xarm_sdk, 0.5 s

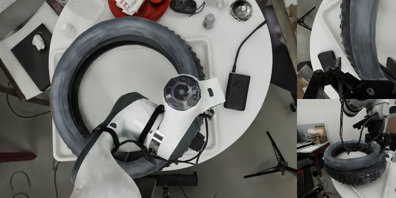R 511 -196 222, -2 -11 -99, 43 90 -11, 83. Camera 459 -137 1045, 9 9 -99, 1 -100 -9
arm.set_servo_cartesian([511.1, -195.9, 222.3, -173.6, 1.7, 154.7])
arm.set_gripper_position(850)

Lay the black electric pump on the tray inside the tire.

arm.set_servo_cartesian([521.7, -232.7, 232.0, -173.7, 0.2, 128.3])
